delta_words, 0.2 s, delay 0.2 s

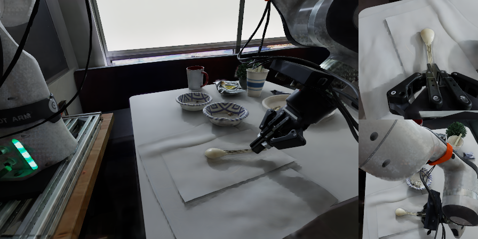R 172 257 338, -65 76 2, 3 0 100, 10. Camera 287, -3 46 89, 100 6 0

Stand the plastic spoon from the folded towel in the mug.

R left 4 up 90 away 96 tipnear 1 cw 2 tipright 9 close 10
